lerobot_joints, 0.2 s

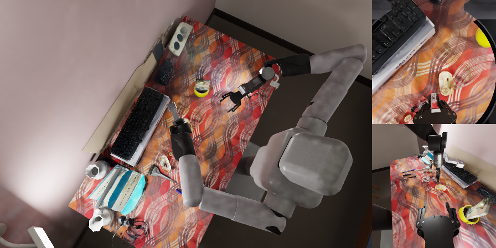R joints 51 101 -81 -126 61 -1 27, 328 -180 197, 41 74 -53, 87 -49 -1, 62. L joints -86 13 113 -66 -123 59 24, 484 42 42, 5 -4 -100, -63 -78 0, 16. Camera 369 198 1252, 9 -17 -98, -88 -47 0
{"right_j1.pos": 51.0, "right_j2.pos": 100.8, "right_j3.pos": -81.4, "right_j4.pos": -125.8, "right_j5.pos": 61.2, "right_j6.pos": -0.9, "right_j7.pos": 27.4, "right_grip.pos": 89, "left_j1.pos": -86.3, "left_j2.pos": 12.5, "left_j3.pos": 113.5, "left_j4.pos": -65.9, "left_j5.pos": -123.4, "left_j6.pos": 59.0, "left_j7.pos": 23.8, "left_grip.pos": 23}

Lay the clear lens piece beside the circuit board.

{"right_j1.pos": 51.0, "right_j2.pos": 100.8, "right_j3.pos": -81.4, "right_j4.pos": -125.8, "right_j5.pos": 61.2, "right_j6.pos": -0.9, "right_j7.pos": 27.4, "right_grip.pos": 89, "left_j1.pos": -85.6, "left_j2.pos": 12.0, "left_j3.pos": 117.9, "left_j4.pos": -64.7, "left_j5.pos": -121.5, "left_j6.pos": 55.9, "left_j7.pos": 19.0, "left_grip.pos": 16}
